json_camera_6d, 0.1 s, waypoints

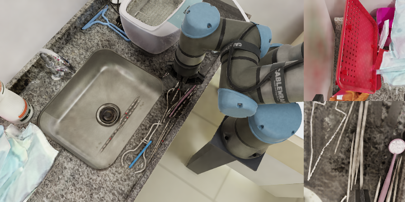R 100 -62 786, 0 36 93, 88 43 -17, 2. L -380 291 246, -42 6 91, 55 -78 30, 88. Camera 874, 0 -36 -93
{"right": {"position": [0.100, -0.062, 0.786], "rotation": [0.466, -0.824, 0.321, 0.885, 0.434, -0.170], "gripper": 0.002}, "left": {"position": [-0.380, 0.291, 0.246], "rotation": [-0.724, -0.623, -0.297, 0.547, -0.780, 0.303], "gripper": 0.088}}

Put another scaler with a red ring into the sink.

{"right": {"position": [-0.020, -0.028, 0.762], "rotation": [0.466, -0.822, 0.326, 0.885, 0.435, -0.168], "gripper": 0.000}, "left": {"position": [-0.380, 0.291, 0.246], "rotation": [-0.724, -0.623, -0.297, 0.547, -0.780, 0.303], "gripper": 0.088}}
